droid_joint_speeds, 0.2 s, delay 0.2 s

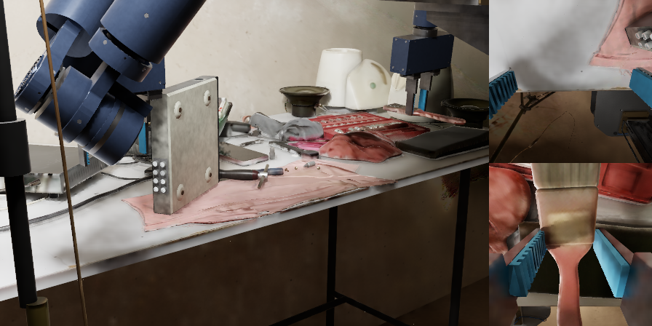R joints 135 -91 63 93 19 -129 -149, 405 -360 88, 9 -2 -100, 4 -100 3, 38. L joints -115 -61 122 -133 -51 128 -61, 325 428 129, 0 -1 -100, 1 -100 1, 92. Camera -616 924 394, 76 -60 -26, -62 -79 0

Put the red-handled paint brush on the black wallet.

[-0.09, 0.12, 0.27, 0.14, -0.23, -0.15, -0.35, 1.00, 0.00, 0.00, 0.00, 0.00, 0.00, 0.00, 0.00, 0.01]
